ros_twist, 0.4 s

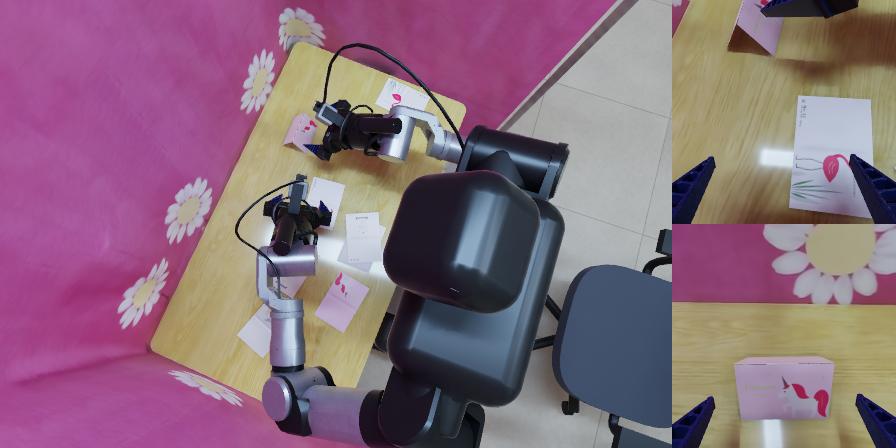R 401 -324 93, 83 -3 -56, -3 -100 0, 102. L 362 -124 103, 18 -66 -73, -98 -18 -8, 103. Camera 185 85 1193, 6 -16 -99, -94 -33 -1

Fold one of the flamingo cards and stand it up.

right_twist: {linear: {x: 0.000, y: 0.000, z: 0.001}, angular: {x: 0.00, y: 0.00, z: 0.00}}
right_gripper: {position: 0.103}
left_twist: {linear: {x: -0.060, y: 0.015, z: -0.074}, angular: {x: 0.31, y: 0.15, z: -0.13}}
left_gripper: {position: 0.103}
